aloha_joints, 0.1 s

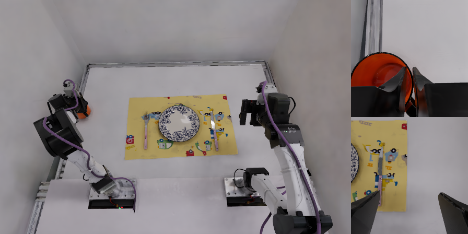R joints 0 47 53 -44 0 0, 246 -301 241, 78 1 -62, 1 -100 0, 90. L joints 34 106 53 21 32 16, 427 493 83, 89 -3 -46, -2 -100 4, 10. Camera -159 16 960, 49 0 -87, -2 -100 -1
[0.597, 1.854, 0.926, 0.365, 0.550, 0.282, 0.11, 0.008, 0.816, 0.923, -0.775, -0.005, 0.003, 0.99]

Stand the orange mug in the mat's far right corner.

[0.598, 1.747, 0.982, 0.234, 0.551, 0.283, 0.00, 0.008, 0.816, 0.923, -0.775, -0.005, 0.003, 0.99]
